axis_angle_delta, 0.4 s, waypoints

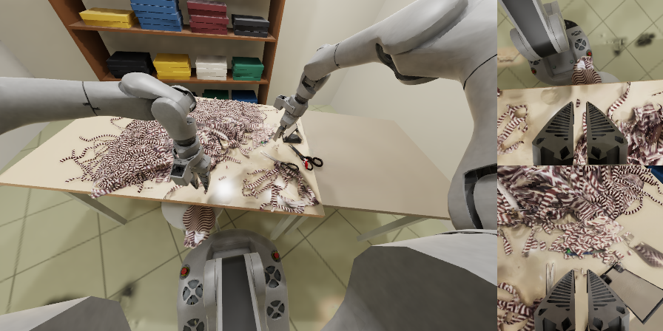R 644 -284 64, 15 14 -98, 66 -75 0, 29. L 378 104 58, -2 -3 -100, 29 96 -3, 30. Base. Head -10 51. Camera 47 13 592, 61 -16 -77, -15 -98 9

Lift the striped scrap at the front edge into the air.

right rotation: 0.83 0.13 -0.54 0.1; gripper: 3.1
left position: 0.0 -0.4 -0.8; rotation: 0.21 -0.19 -0.96 6.3; gripper: 3.0
base: 0.0 0.0 0.0
